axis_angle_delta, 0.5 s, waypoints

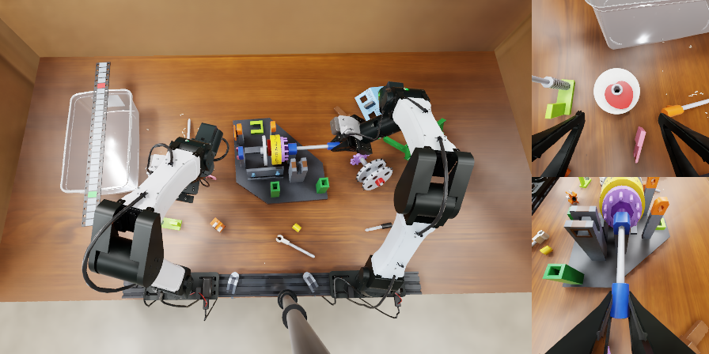R 373 -179 101, -5 69 -72, 100 6 -2, 20. L 287 264 81, 9 52 -85, 99 -11 4, 98. Camera 29 18 894, 30 0 -95, -1 -100 -1

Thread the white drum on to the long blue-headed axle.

right position: 0.0 0.2 0.0; rotation: 0.78 -0.09 0.62 0.3; gripper: 1.5
left position: -0.4 0.9 -0.8; rotation: 0.76 0.63 0.14 3.7; gripper: 9.8
